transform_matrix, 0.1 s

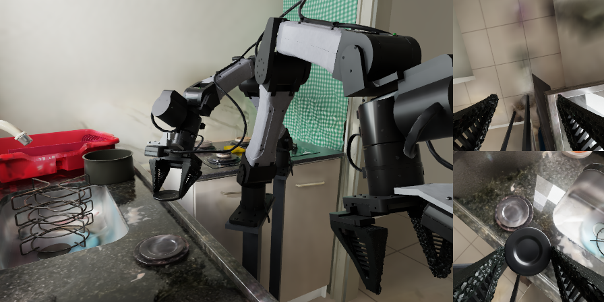R 166 341 94, 3 57 -82, 100 -6 -1, 69. L -274 573 137, -19 27 -95, 80 60 0, 93. Camera -186 922 348, 33 -91 -23, -94 -34 0
right matrix: 0.057 0.998 0.028 0.166 0.819 -0.063 0.570 0.341 0.571 -0.009 -0.821 0.094; gripper: 0.069
left matrix: -0.565 0.803 -0.191 -0.274 0.758 0.596 0.265 0.573 0.327 0.005 -0.945 0.137; gripper: 0.093

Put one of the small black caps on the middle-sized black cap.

right matrix: 0.056 0.998 0.035 0.159 0.811 -0.066 0.581 0.367 0.582 -0.004 -0.813 0.088; gripper: 0.056
left matrix: -0.565 0.803 -0.191 -0.274 0.758 0.596 0.265 0.573 0.326 0.005 -0.945 0.137; gripper: 0.094
